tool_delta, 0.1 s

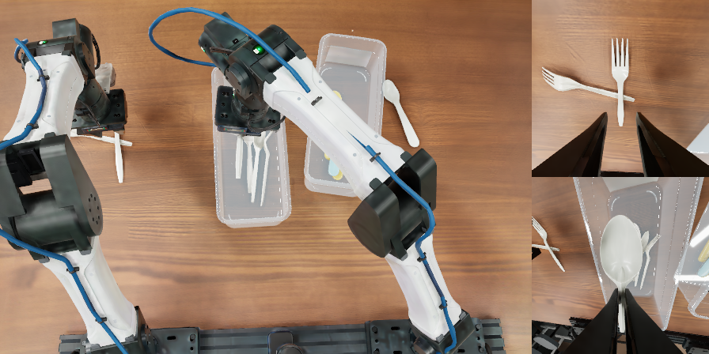R -22 750 321, -16 99 1, 99 16 -4, 7. L -276 835 355, 1 100 -1, 99 0 14, 38. Camera 899, 3 95 30, 100 -3 0

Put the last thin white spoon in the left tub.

R499499498500501500493 L498500501500500500501
